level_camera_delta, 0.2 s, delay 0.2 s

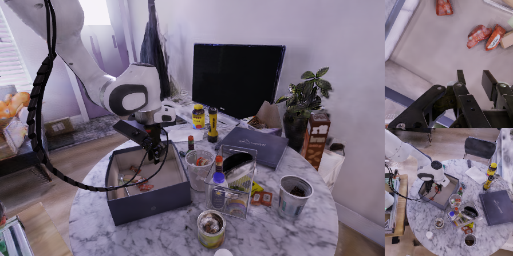R -164 416 580, -6 100 5, -77 -7 64, 29. Camera 571, -2 45 89, 100 4 0

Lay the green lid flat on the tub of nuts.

R441487544497502498500
